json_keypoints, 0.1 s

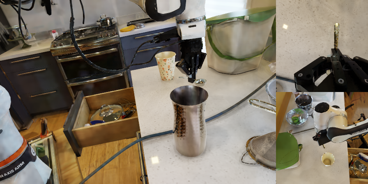R 634 -82 60, 2 0 -100, 99 11 2, 7. Camera 229 -515 373, 34 80 -50, 87 -47 -16
{"arm": {"points": [631.4, -82.8, 180.3, 620.4, -83.8, 60.1, 647.2, -80.9, 60.6]}}

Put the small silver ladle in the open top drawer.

{"arm": {"points": [591.9, -58.9, 190.4, 580.9, -57.8, 70.5, 601.1, -55.5, 70.3]}}
